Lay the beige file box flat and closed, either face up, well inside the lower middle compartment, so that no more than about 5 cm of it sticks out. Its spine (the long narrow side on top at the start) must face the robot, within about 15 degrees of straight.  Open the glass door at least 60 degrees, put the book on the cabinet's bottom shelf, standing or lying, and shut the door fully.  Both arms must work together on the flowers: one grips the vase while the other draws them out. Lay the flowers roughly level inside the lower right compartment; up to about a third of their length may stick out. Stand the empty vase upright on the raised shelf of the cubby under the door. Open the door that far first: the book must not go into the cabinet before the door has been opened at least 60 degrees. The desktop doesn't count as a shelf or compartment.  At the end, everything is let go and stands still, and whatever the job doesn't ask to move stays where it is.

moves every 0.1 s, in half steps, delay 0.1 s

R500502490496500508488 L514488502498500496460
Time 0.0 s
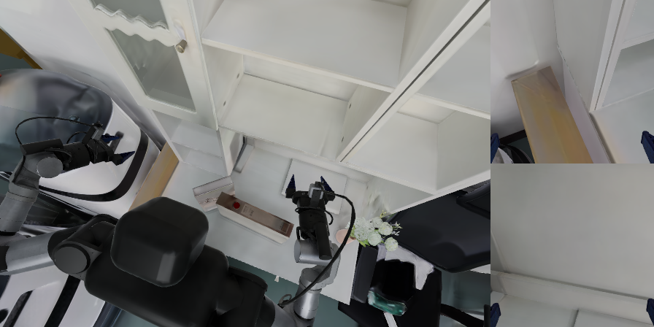C566 R559704329506524597600500494104e540717207 L379711366553559561576499435103e327674263

R500502480492502514489 L526474503494498492460
R501504464487504524493 L550450507492498486460
R497506454483504534500 L568434509490496480475
R499504446479508540500 L584414506487496476488
R497504442475510545500 L590404504485496474500
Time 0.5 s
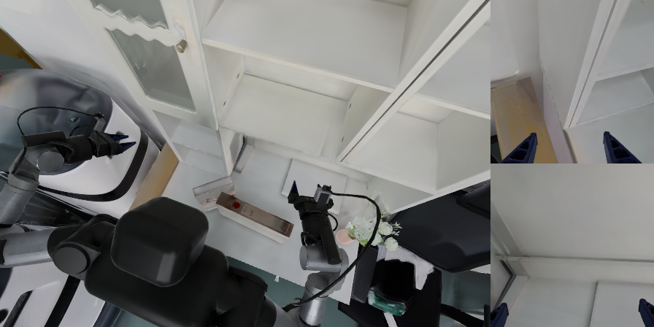C566 R557706320501538593596526489093e544713205 L392698368560556557577480439047e327668270

R493504444473514545500 L590398500485496474500
R491504448471516543500 L586398496483494474500
R485504452469518541500 L582394492483494472500
R485504458469520539500 L578392488485494472500
R479506464469522537500 L572394484487492472500
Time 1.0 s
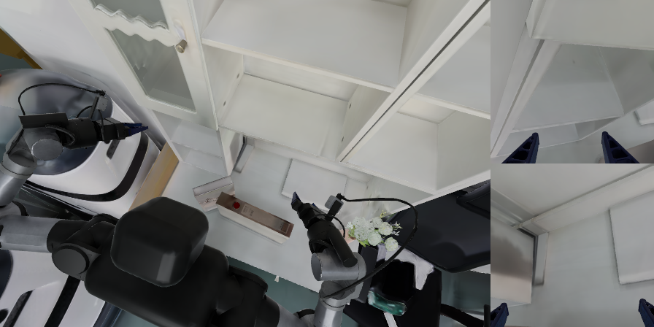C566 R553708306493561579575555463093e552702203 L414671366570548553572452450047e328658282

R477508468469524537500 L568396483487492474500
R473508473467524535500 L566396481487492474500
R473512477467524535500 L562396479487492472500
R472514479467526535500 L560394477487492472500
R470518481467528535500 L562392477485492470500
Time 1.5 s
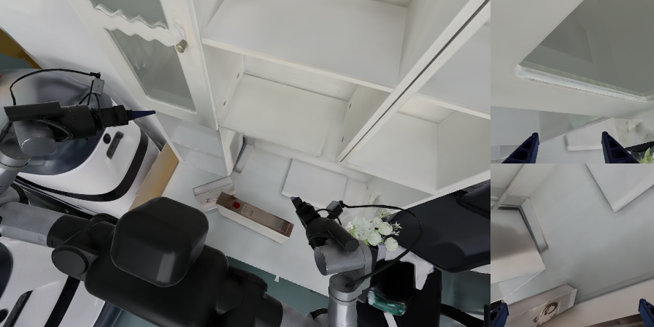C566 R546711299486579560541559431093e559690206 L431645361576538553560429465047e333649290

R468520483467528533500e520444506 L560388477487492470500
R468522483467528533500e518442504 L558388479487492468500
R468526483465530531500 L557384475485490466500
R468528485467532531500 L553386473485490466500
R466528487469532531500 L551386471487490466500
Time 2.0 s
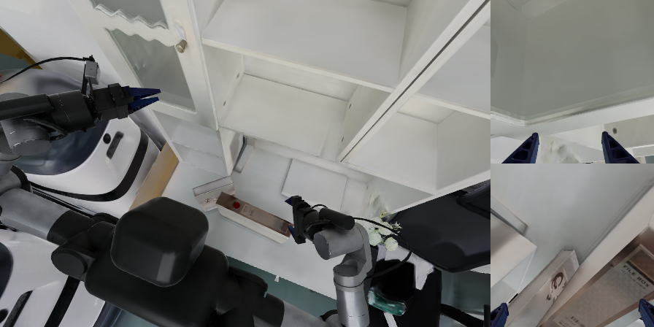C566 R537718294473589538498539408093e564678208 L447614355580522557536408484047e341638298

R466528487469534531500 L547388471487490464500
R466530487469534531500 L543392467489490464500
R466532489469532531500 L537398467489490466500
R472528491475528525500 L531416469491492470500
R478524492478524520500 L525430475491492474500
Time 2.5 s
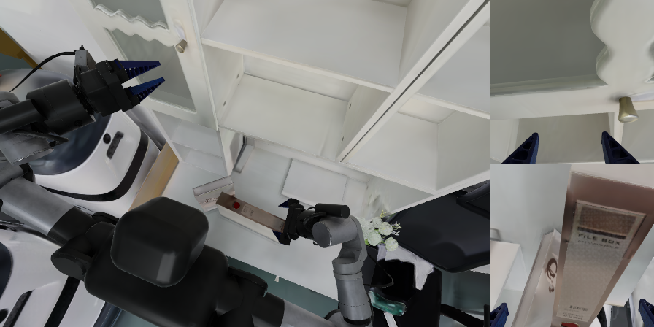C566 R528725291459588524465509407093e565675210 L457590348578504563507400498047e348629301

R482516492484518516500 L518450482494494482500
R488512494488512510500 L514462484498498488500
R494506498494506504500 L504480494
L502492496
hold
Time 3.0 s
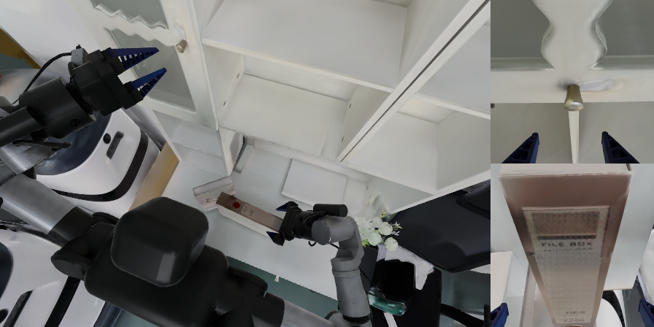C566 R526727290455587521458500409093e565676211 L459584346577500564500400500047e352625302

hold
R492516506 L514496510
R486532508 L528496519
R480542508 L539502533
R476544511500498502500 L541502539
R476540509 L535502535
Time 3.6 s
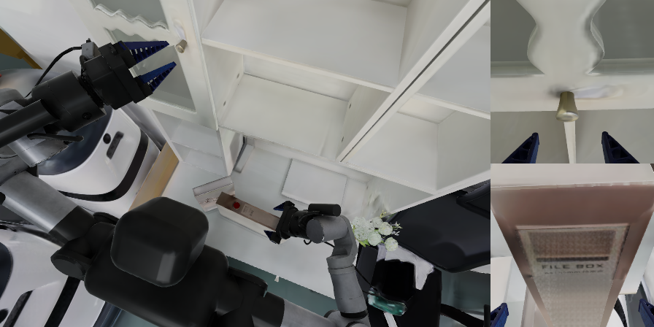C566 R523735293455587521457500410093e565678212 L466583351577499564500400499047e356623304

R478536506 L529502527
R486520504 L514502516
R494506500 L504502508
L500500504
hold
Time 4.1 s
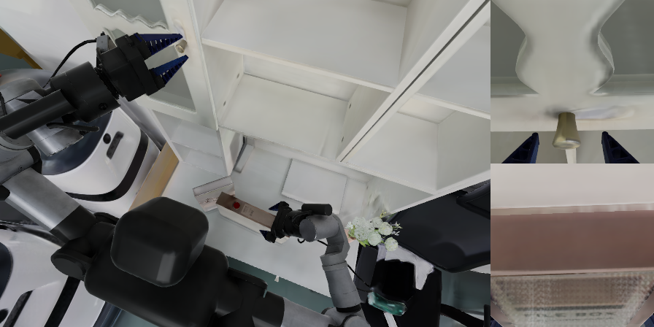C566 R520739294455587521458500409093e565681213 L470583354577500564500400500047e360621305

hold
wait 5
R500500500502500500460 L500502500500500500460
R500500500502500500460 L500500500500500500460
R500500500500500500460 L500500500500500500467
R500500500500500500460 L500500500500500500482
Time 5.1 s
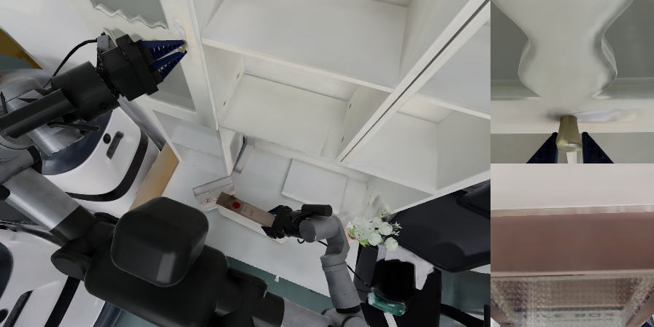C566 R520739294455587521458501409056e564681213 L470583354577500564500400500019e360621305

R500498500500500500460 L500500500500500500482
R500500500500500500460 L500500500500500500482
R500500500500500500460
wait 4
R508482490 L490500482500502500490
R514462480 L479500466500506500490
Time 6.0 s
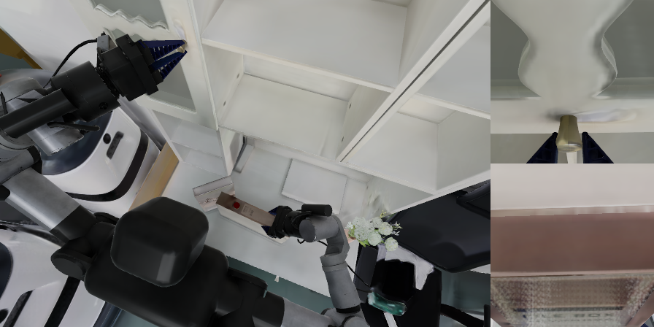C566 R521738293455587521458500409056e564680211 L469583353577500564500400500019e358622304

R515434468504496500490 L461500441500512500490
R513416458508494500490 L448500427500514500490
R503396460514490500490 L436500425500512500490
R489382464520486502490 L432500427502512500490
R481374474524484501490 L425500434502514500490
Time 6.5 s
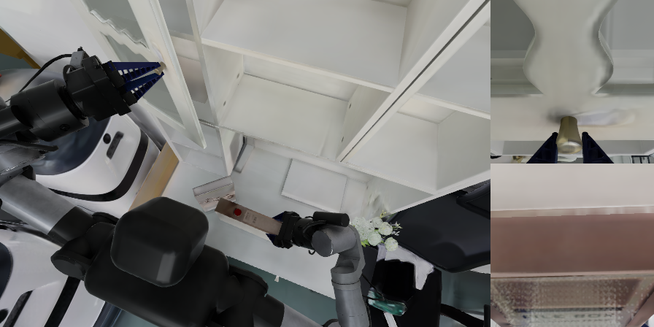C566 R522715283452584525465507407056e563676204 L456583336584500554500400500019e348629300

R478374482524486499490 L423500440500514500490
R480370494528490497490 L417500448500514500490
R482370500530490495490e506464506 L413500454500514500490
R488370514538498493490e506462504 L409500462500514500490
R493368524544504491490 L405500468500514500490
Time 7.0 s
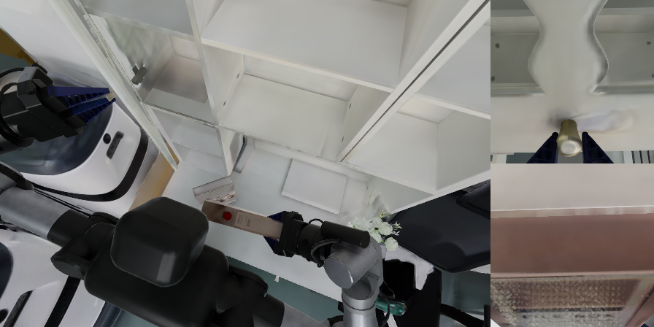C566 R517683281451577540474531409056e563672205 L435583321591500540500400500019e338640294

R499368526550510485490 L401500476498514500490
R507370524554514481490 L400500482498514500490e490532504
R506372514556514477490 L406500492500512500490e494524510
R504372502553512475490 L412500496500512498490
R498380492549510475490 L434500501498508498490
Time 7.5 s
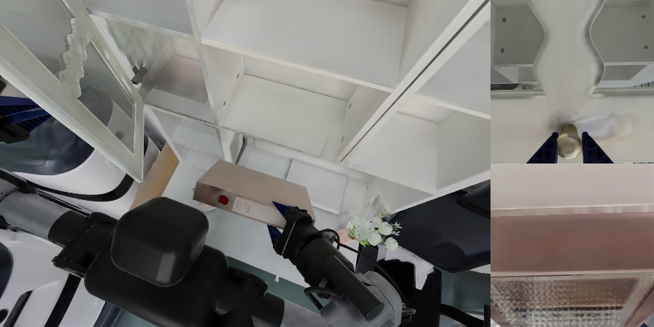C566 R517647285471555578477575438056e564665207 L410583317596500528500400499019e334647293

R494388488546508479490 L452500503498506500490
R490406486540504483490 L476500503
R490422486534502485490 L492500502
R494444490522502490490
R496460492516502494490
